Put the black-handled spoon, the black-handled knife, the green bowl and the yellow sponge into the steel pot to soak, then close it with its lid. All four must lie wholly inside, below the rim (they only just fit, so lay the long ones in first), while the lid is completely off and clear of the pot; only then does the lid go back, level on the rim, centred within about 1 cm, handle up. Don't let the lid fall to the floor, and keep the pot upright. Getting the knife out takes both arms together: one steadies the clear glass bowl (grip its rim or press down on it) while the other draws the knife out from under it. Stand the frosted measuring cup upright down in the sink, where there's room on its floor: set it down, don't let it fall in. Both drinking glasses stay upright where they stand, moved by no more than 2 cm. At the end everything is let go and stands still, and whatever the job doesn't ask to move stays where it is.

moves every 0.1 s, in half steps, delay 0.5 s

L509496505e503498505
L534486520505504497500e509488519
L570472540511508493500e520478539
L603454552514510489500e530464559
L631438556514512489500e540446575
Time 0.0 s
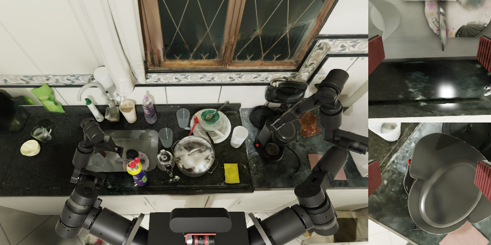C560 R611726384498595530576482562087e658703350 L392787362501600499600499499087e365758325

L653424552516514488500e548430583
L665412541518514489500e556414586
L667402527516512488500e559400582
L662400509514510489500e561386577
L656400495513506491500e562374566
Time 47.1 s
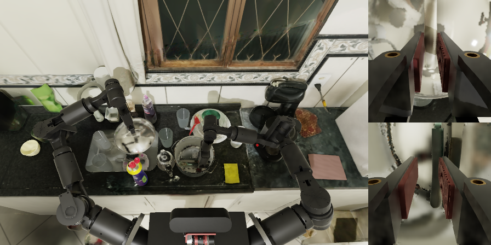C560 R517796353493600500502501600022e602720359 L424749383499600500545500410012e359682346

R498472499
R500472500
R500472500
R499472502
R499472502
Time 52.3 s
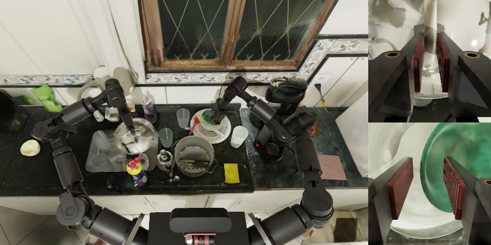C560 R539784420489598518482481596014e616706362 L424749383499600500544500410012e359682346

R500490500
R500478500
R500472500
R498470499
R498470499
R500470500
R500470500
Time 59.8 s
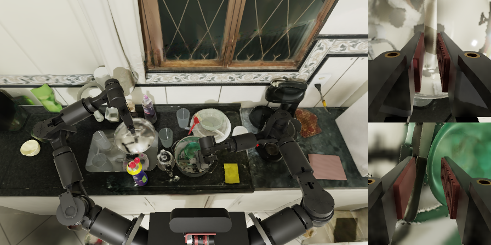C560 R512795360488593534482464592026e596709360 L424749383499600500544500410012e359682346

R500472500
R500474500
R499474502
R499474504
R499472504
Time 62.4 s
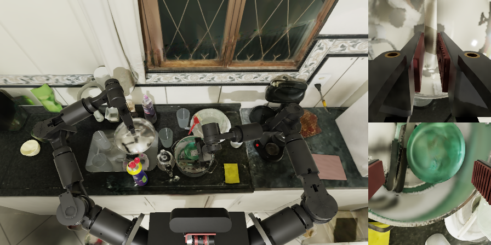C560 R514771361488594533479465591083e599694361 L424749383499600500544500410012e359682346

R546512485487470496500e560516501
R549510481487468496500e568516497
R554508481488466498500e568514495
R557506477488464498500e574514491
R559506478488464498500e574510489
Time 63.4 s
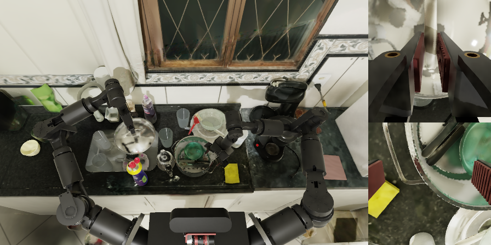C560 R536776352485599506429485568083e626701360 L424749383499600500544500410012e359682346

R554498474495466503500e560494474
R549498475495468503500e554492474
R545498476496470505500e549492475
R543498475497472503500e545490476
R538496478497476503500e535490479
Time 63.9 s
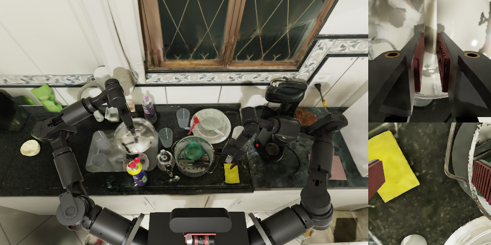C560 R550776345482598494409486539083e643701356 L424749383499600500544500410012e359682346

R530496482499480502500e528502483
R524496488499486502500e517526491
R517496493499490502500e511554497
R510498495499494502500e503570505
R505498497e497580511
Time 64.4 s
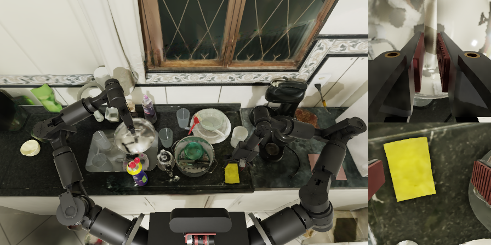C560 R561775338482597485402483511083e655697350 L424749383499600500544500410012e359682346

Re493588515
Re490594518
Re490596520
Re490596518
R498540508e494516507
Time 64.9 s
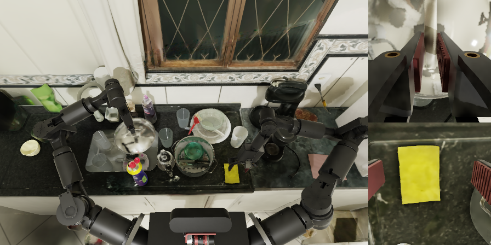C560 R565775336482597483402482503083e660687345 L424749383499600500544500410012e359682346

R498614512500496500500e490544512
R505634504499494498500e490552512
R507576496e494530507
R504522495
hold
hold
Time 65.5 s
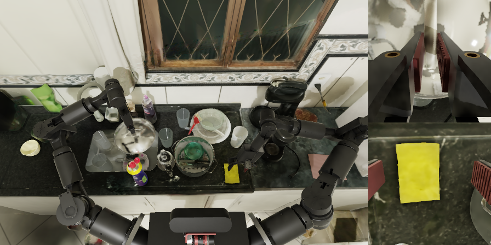C560 R564784338481597484402481501083e660688345 L424749383499600500544500410012e359682346

hold
R499510504
R498520506500502500500
R498526506
R501526504
R501526502e498494499
R500528500e498492501
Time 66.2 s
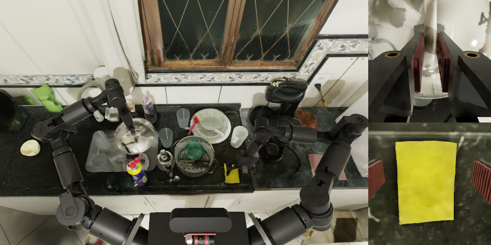C560 R565795338483597483401483500083e659694347 L424749383499600500544500410012e359682346

R500528500
R500526500
R494520500
R487516500
R487512500501500496500e472498517
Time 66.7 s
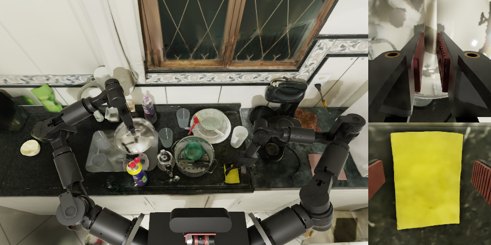C560 R566802338483597482401483501083e658696347 L424749383499600500544500410012e359682346

R492510500501500490500e460496523
R496506501500500485500
R498506499499500483500
R498508499501498484500
R496508499501498484500
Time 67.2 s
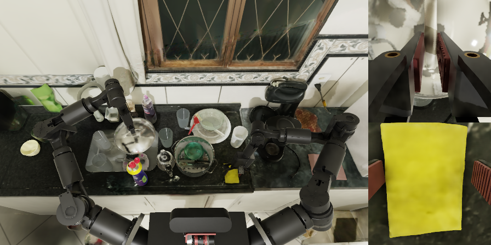C560 R564807338484597483401484501083e654698350 L424749383499600500544500410012e359682346

R496504499500498492485
R496500499499498498485
R500500500500500500488
hold
hold
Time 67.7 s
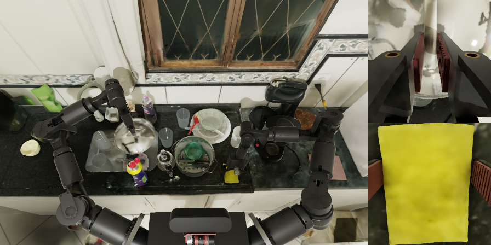C560 R563808339498599483400498502083e644699355 L424749383499600500544500410012e359682346

hold
R500488500
R500476500
R499472502e500472500
R499472502e498470499
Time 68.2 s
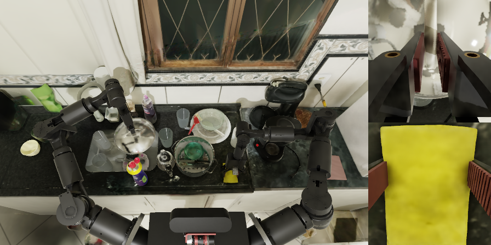C560 R562808339499599483400499501072e641699356 L424749383499600500544500410012e359682346

R501470502
R499470502
R500472500
R500472500
R500472500
R500472500
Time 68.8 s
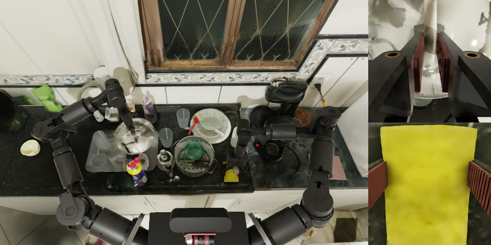C560 R563802339499599483400499501072e641695356 L424749383499600500544500410012e359682346

R500470500e499472498
R498470501e499470498
R499470502
R500472500
R499472502
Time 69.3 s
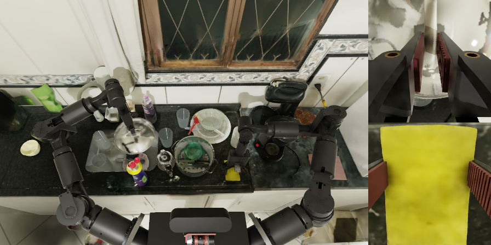C560 R563794339499599483400499501072e642690356 L424749383499600500544500410012e359682346

R500472500
R500472500
R500472500
R499470502e499472496
R499472502e500470494
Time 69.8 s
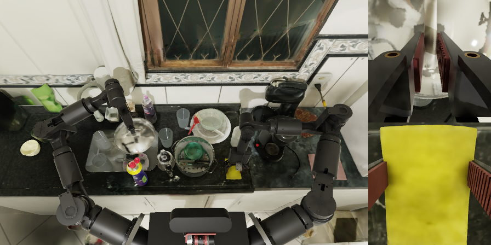C560 R563788339499599483400500501072e642686355 L424749383499600500544500410012e359682346

R500472500
R500470500
R499470502
R500472500
R500484500
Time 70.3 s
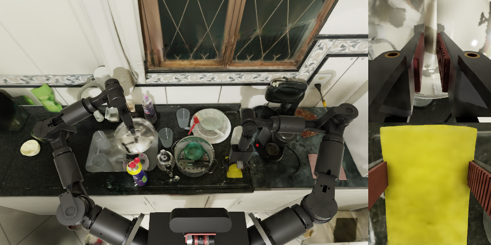C560 R563780338499599483400499501072e642681354 L424749383499600500544500410012e359682346

R499496502
hold
hold
R490498505500504500500e493502504
R463498525500516500500e473504513
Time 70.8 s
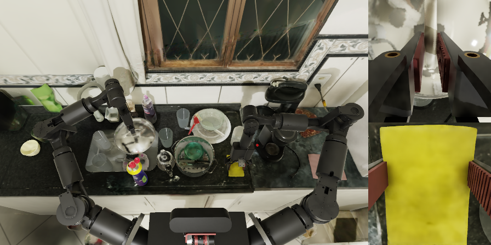C560 R563775338499599483400500501072e642678353 L424749383499600500544500410012e359682346

R427496547502530501500e448506522
R395496565503542503500e423510527
R374496571501550502500e407514526
R361496573501556502500e390516526
R357498566499558502500e384516518
R362502557498558501500e383514509
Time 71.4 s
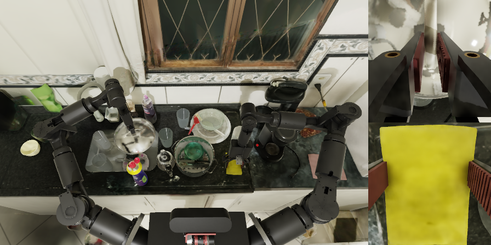C560 R554774345497599484402500518072e634679356 L424749383499600500544500410012e359682346

R376504544498552499500e391514501
R397506532498544499500e406512495
R419506520498534499500e427510493
R453504511498520499500e456506495
R480500503500506500500e482502497
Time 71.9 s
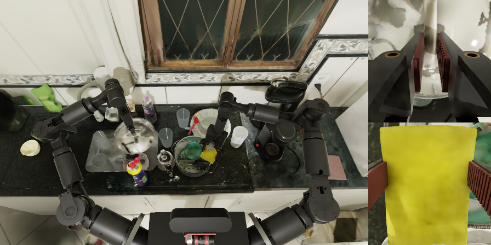C560 R519774363488599488425499566072e611682360 L424749383499600500544500410012e359682346

R496500501
hold
hold
hold
R500510500
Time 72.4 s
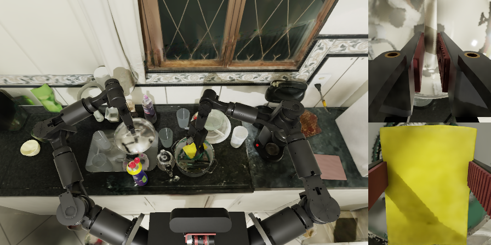C560 R505775366486599489440500580072e595685359 L424749383499600500544500410012e359682346

R499522502
R500528500
R500528500
R502528501
R500528500
R500528500
R501526498
R501528498
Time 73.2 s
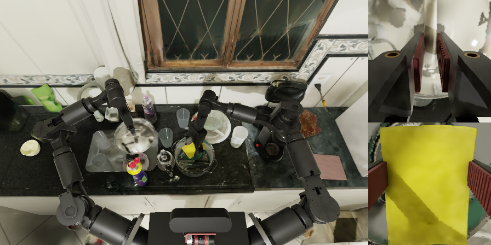C560 R504778367486598490441499581072e595686360 L424749383499600500544500410012e359682346

R500528500
R500528500
R500528500
R501528498
R501528498
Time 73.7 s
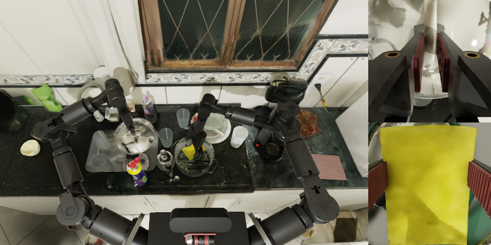C560 R504785367486598490442499581072e595690360 L424749383499600500544500410012e359682346

R500516500500500500514
R500506500500500500514
R500502500500500500511
hold
hold
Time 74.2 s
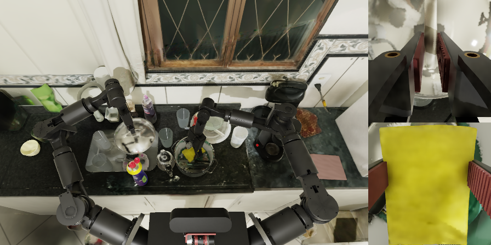C560 R504792367486598490441499581072e595692360 L424749383499600500544500410012e359682346

hold
hold
R502488501
R502476501
R500472500
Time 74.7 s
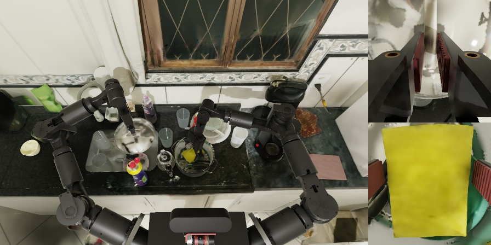C560 R504792367486598490441500581084e595693360 L424749383499600500544500410012e359682346

R498470499
R498470499
R499470502
R499470502
R500470500
R500470500
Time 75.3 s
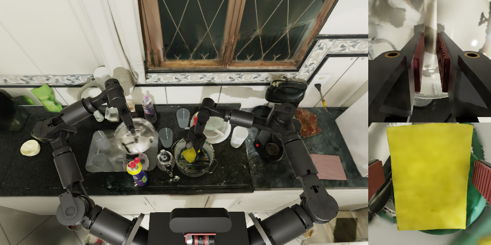C560 R505789367486599490441500581084e595691360 L424749383499600500544500410012e359682346

R500472500
R500472500
R500470500
R498482499
R498494499
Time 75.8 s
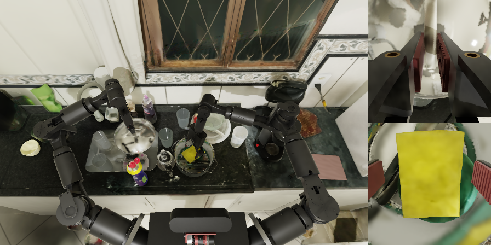C560 R505782367486599490441500581084e595688360 L424749383499600500544500410012e359682346

hold
hold
R508494502e510498501
R529482509e532488503
R560464516501500502500e563472504
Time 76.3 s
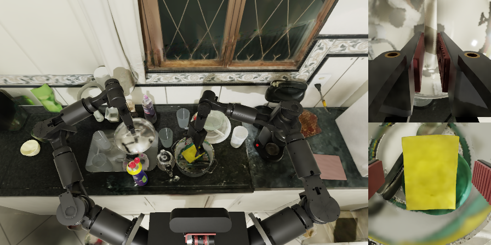C560 R505776367486599490440500580084e596685360 L424749383499600500544500410012e359682346

R591450517e596460501
R617442514504500501500e617452493
R637436501e634450479
R653438485504500499500e646450464
R657444470e651454447
R657452451e650462432
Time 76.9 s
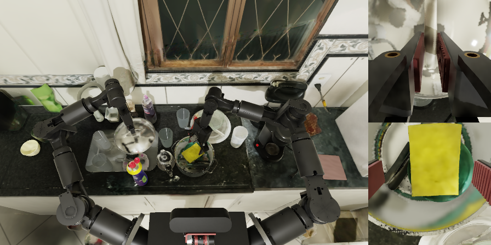C560 R515770369485598490441499581084e608680359 L424749383499600500544500410012e359682346

R649462436498502499500e641472421
R633474427e623482418
R615482424498502499500e609490416
R592490429496502499500e586496423
R565496444e560500441
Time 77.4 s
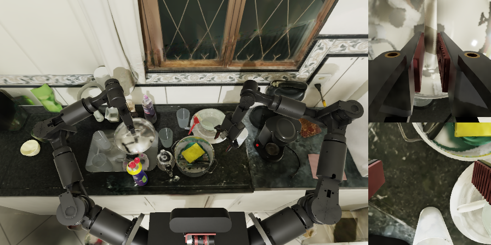C560 R552755363485599493440497580084e641670350 L424749383499600500544500410012e359682346

R538498465e537502461
R514498488e515502484
R503500497
hold
hold
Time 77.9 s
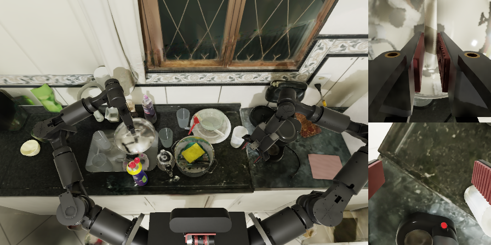C560 R580751345486599491441500581084e666666333 L424749383499600500544500410012e359682346

hold
L512500502e507500504
L547502504499502498490e530498517
L591504504e564496532
L632506500499502498490e598492542
L664510489e625490544
L681514475499502498490e644488537
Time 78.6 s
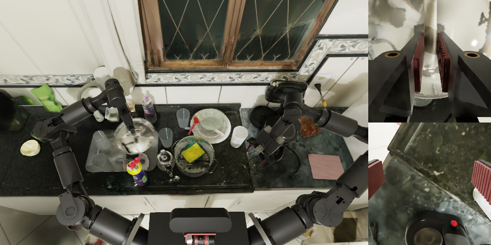C560 R581751344486599491442500581084e669666329 L425749383499600500545500410012e363681348

L692516459e658488524
L685520447e662488509
L676524434501504502490e662490494
L655524429e650492480
L628524434501502504490e627496473
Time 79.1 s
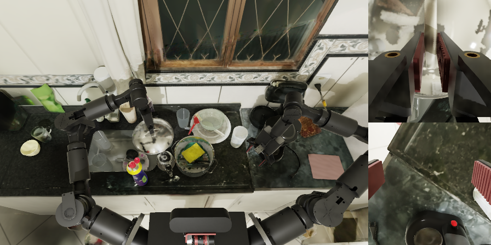C560 R581751344486599491442500581084e669666329 L464751381502600499545498411012e390679355

L596520445503500505490e598498473
L556514465e558500482
L521506485e519500493
hold
hold
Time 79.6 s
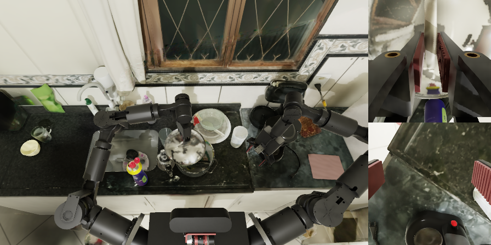C560 R581751344486599491442500581084e669666329 L501757367501600499544499410012e419678355

hold
hold
L500510500
L500520500
L500524500
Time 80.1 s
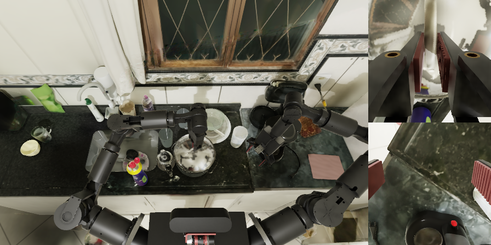C560 R581751344486599491442500581084e669666329 L508759362499600500544500410012e430678352

L500524500
L500520500
L498520499501500498490
L498518499
L498516499
L500516500
L499516502
L500510500
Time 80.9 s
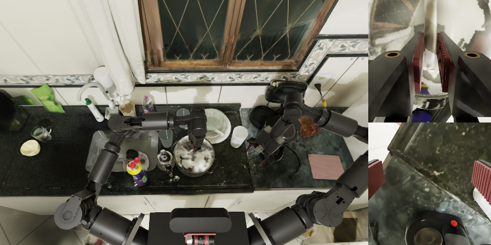C560 R581751344486599491442500581084e669666329 L508765362500600500544500410012e430680353

hold
L500502500500500500533
L500500500500500500533
L500500500500502500529
L500500500500500500510
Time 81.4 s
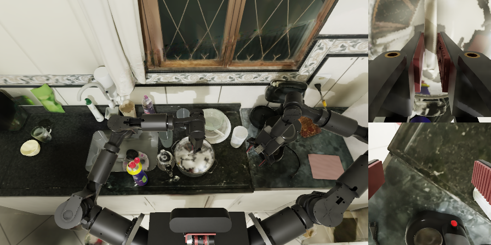C560 R581751344486599491442500581084e669666329 L508767362500600501544500410012e429682354

hold
hold
hold
L500488500
L500476500
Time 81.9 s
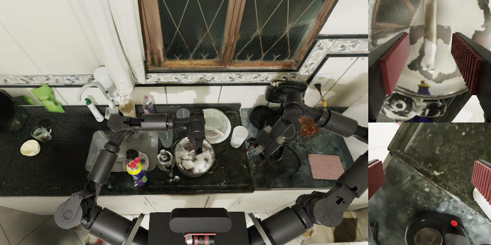C560 R581751344486599491442500581084e669666329 L508768362501600501544500410044e429681353

L500472500
L500472500
L500470500
L500470500
L502470501
L502470501
L500470500
L500470500
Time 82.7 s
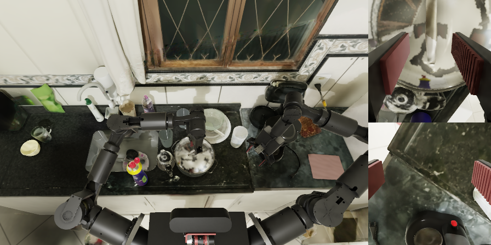C560 R581751344486599491442500581084e669666329 L508762362500600501544501410044e429679353

L500484500
L502494501
hold
hold
hold
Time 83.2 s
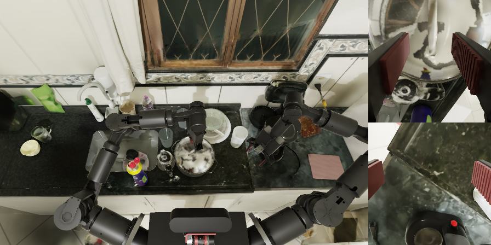C560 R581751344486599491442500581084e669666329 L507754363500600501545501410044e430676352

hold
L508504500499502498500e502502499
L530512503498506493500e506508500
L560524508498510485500e510514501
L588532512499514477500e512520502
L609536520501516469500e512526502
L624538527502516465500e515530500
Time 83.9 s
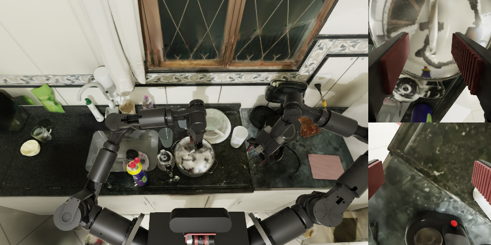C560 R581751344486599491442500581084e669666329 L508753363501600501544500410044e430675351

L630534533505518464500e519534499
L632528541510518461500e520536497
L628522547514516460500e517536499
L617514550517516463500e518536497
L604506550518514468500e520534496
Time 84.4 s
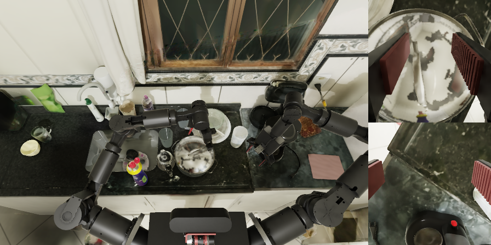C560 R581751344486599491442500581084e669666329 L533760367524597499529492405044e433680351

L588502547517510472500e518530495
L569498542516508475500e512524495
L549498531513504483500e507518498
L527498521507502490500e505512497
L510500507e502506499
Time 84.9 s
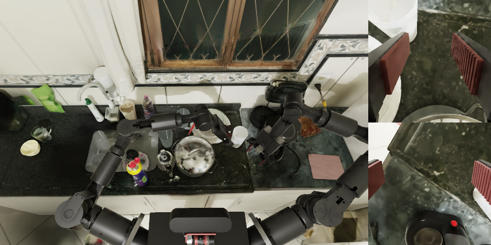C560 R581751344486599491442500581084e669666329 L567764380558581505509500400044e437689351

hold
hold
hold
hold
L501512496501500504488
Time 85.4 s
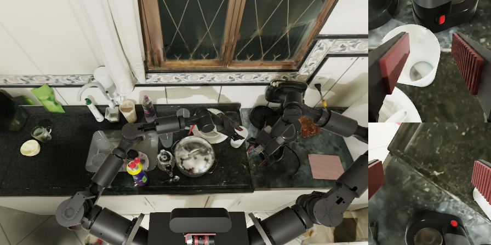C560 R581751344486599491442500581084e669666329 L576763386567574509506507400044e440693350

L502522492500498506488
L503528490500498506491
L504528493500500506500
L506526495500500506500
L508524494
L508524494499500504500
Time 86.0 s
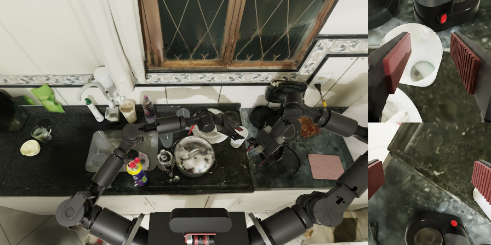C560 R581751344486599491442500581084e669666329 L576766385565575509507507400030e441693349

L507522498
L509524497
L511524499
L506514500500500500476
L502504499500500500476
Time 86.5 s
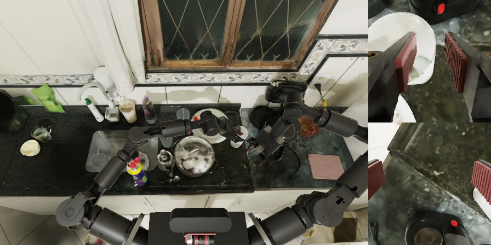C560 R581751344486599491442500581084e669666329 L578771384562578510506508401030e446695347

L500500500500500500485
hold
hold
hold
L498488499500500500506
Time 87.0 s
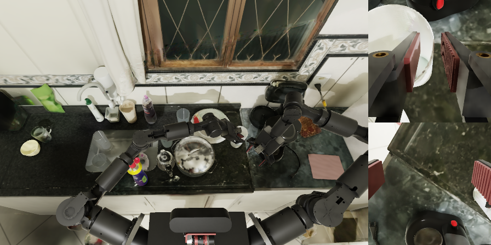C560 R581751344486599491442500581084e669666329 L579776384561579510506507400006e449698345

L499476498
L499472498
L498470499
L498470499
L498470499
L499470498
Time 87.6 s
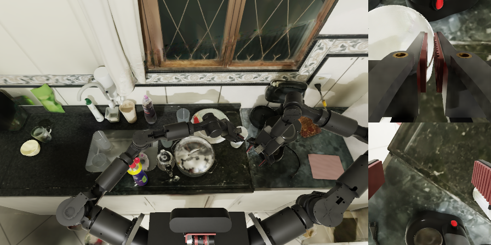C560 R581751344486599491442500581084e669666329 L579775383561579509506507400006e449697345

L499470498e498472499
L498470499e498472499
L498470501
L498470499
L499470498
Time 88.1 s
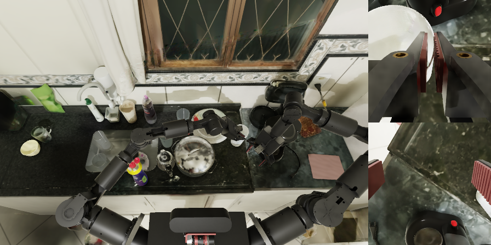C560 R581751344486599491442500581084e669666329 L579768383561579510506508400006e448693345

L498470499
L499470498
L499470498
L498470499
L498470499
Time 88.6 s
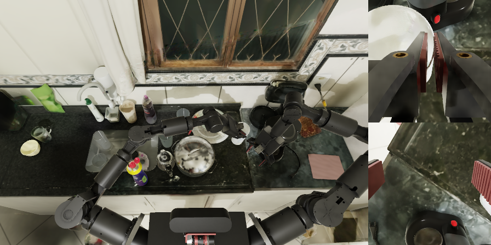C560 R581751344486599491442500581084e669666329 L578760382561579510506508400006e448688345

L499470498
L499482498
L500492500
hold
hold
